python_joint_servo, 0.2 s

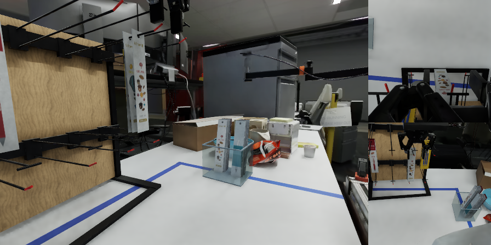R joints 8 -26 10 -133 3 106 11, 391 134 392, -2 -1 -100, -9 100 -1, 53. Camera 191 398 267, 54 -83 -13, -84 -54 -2
arm.servo_j([0.142, -0.460, 0.171, -2.318, 0.051, 1.854, 0.190])
arm.gripper.move(0.053)

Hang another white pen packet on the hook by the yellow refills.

arm.servo_j([0.146, -0.633, 0.174, -2.459, 0.092, 1.829, 0.265])
